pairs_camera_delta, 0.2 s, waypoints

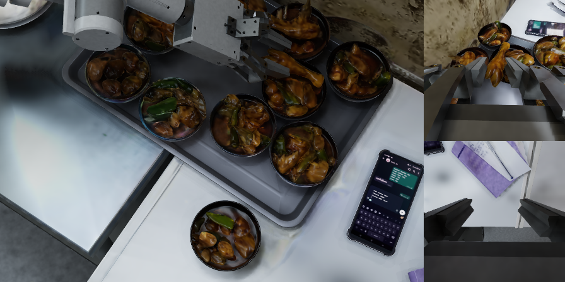R 353 324 803, 1 32 95, 84 51 -18, 74. L 108 -132 1054, 71 22 67, -9 97 -23, 33. Camera 1043, 0 -34 -94

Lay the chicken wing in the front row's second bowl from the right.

R: position x=+0 y=+0 z=+0 rotation rx=-0.1 ry=+0.0 rz=+0.0 | L: position x=+0 y=-6 z=-16 rotation rx=+0.1 ry=+0.2 rz=+0.0 grip=-4
